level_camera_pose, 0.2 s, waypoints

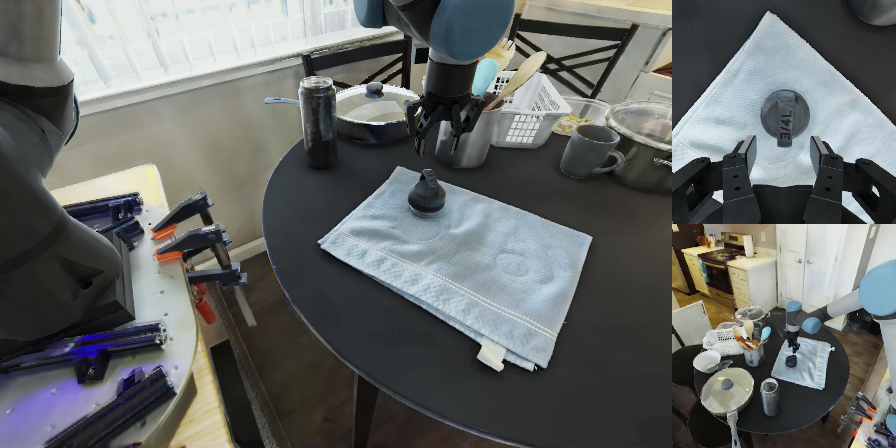R 176 323 543, 0 100 0, 100 0 8, 48. Camera 484, -2 69 72, 100 4 0
R544581386500600500600500508048

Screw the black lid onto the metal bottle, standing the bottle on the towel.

R545594386500600500600500503048
